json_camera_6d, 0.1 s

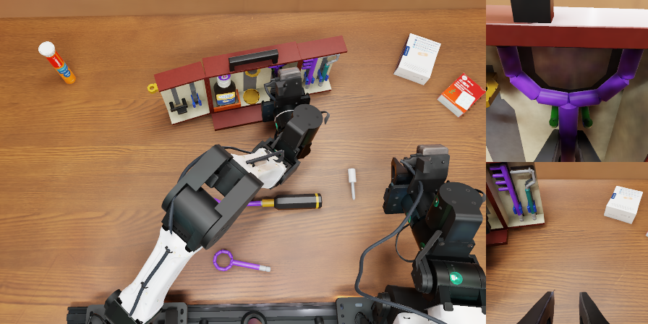R 291 5 758, -4 -67 74, 100 -4 2, 20. L 76 -188 919, -18 -88 45, 98 -18 4, 10. Camera 919, 0 -32 -95
{"right": {"position": [0.291, 0.005, 0.758], "rotation": [-0.021, -0.737, -0.675, 0.999, -0.042, 0.015], "gripper": 0.020}, "left": {"position": [0.076, -0.188, 0.919], "rotation": [-0.046, -0.450, -0.892, 0.983, -0.178, 0.040], "gripper": 0.010}}

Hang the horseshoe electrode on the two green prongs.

{"right": {"position": [0.291, 0.005, 0.759], "rotation": [-0.021, -0.737, -0.676, 0.999, -0.043, 0.016], "gripper": 0.020}, "left": {"position": [0.076, -0.195, 0.925], "rotation": [-0.041, -0.453, -0.890, 0.983, -0.176, 0.045], "gripper": 0.000}}
